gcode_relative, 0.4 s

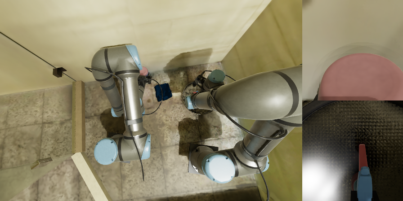R 427 -252 68, -1 -1 -100, 85 -53 -1, 15. L 540 189 105, 89 1 -45, 1 -100 -1, 81. Camera 101 11 1059, 24 9 -97, 13 -99 -6

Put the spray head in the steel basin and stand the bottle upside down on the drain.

T1 G91 G1 X0.5 Y-0.2 Z-0.1 A0.2 B-0.4 C0.0 S45.4
T2 G91 G1 X0.2 Y0.0 Z-1.1 A0.0 B-0.2 C-0.1 S87.6
